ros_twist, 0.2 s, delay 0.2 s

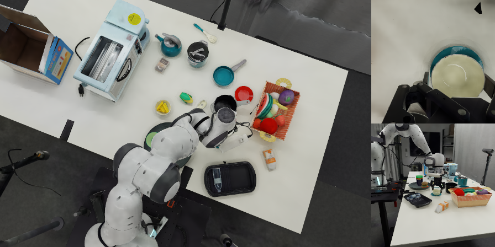R 538 -240 28, -10 -13 -99, -70 71 -2, 88. Camera 315 -120 1395, 16 6 -98, 34 -94 0

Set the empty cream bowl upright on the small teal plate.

twist: {linear: {x: 0.082, y: 0.137, z: 0.196}, angular: {x: 0.08, y: -0.05, z: 0.32}}
gripper: {position: 0.088}
